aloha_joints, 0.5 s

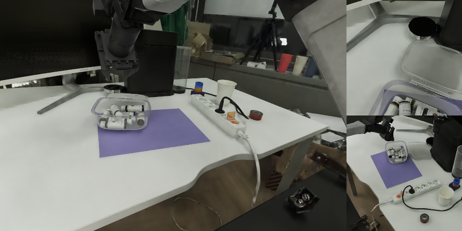R joints 16 130 111 -18 14 9, 591 139 165, 81 -1 -59, 0 -100 2, 44. Camera 61 263 307, 77 -48 -43, -49 -87 10
[0.287, 2.268, 1.931, -0.313, 0.239, 0.153, 0.59]

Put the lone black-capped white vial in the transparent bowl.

[0.285, 2.263, 1.932, -0.319, 0.244, 0.161, 0.58]
